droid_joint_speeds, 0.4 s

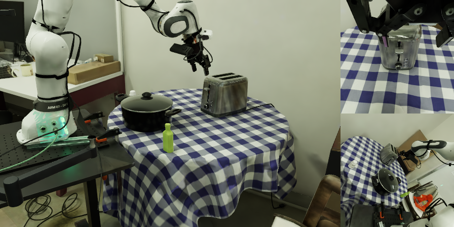R joints 3 20 -8 -116 7 153 -11, 671 -46 233, 29 1 -96, 3 -100 0, 87. Camera -207 -1185 609, 49 79 -38, 85 -53 0

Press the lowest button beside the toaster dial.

[0.00, 0.00, 0.00, 0.01, 0.00, 0.00, 0.00, 0.00]
